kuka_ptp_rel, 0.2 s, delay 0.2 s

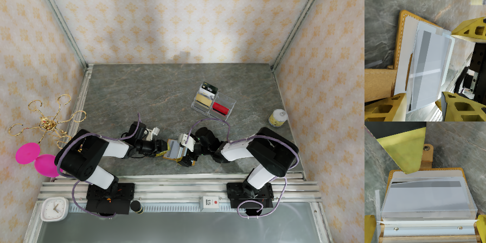R joints 49 91 24 26 -20 -16, 186 1 26, 20 76 -62, 96 -27 -1, 92. L joints -25 86 18 19 45 -50, 183 63 29, 7 -84 -54, 5 -54 84, 28. Camera -189 15 960, 49 -2 -87, -1 -100 2

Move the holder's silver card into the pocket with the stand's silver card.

R: PTP_REL {A1 -0.05, A2 0.18, A3 -0.07, A4 0.01, A5 -0.67, A6 -0.21}
R: GRIP(79.7)
L: GRIP(27.9)
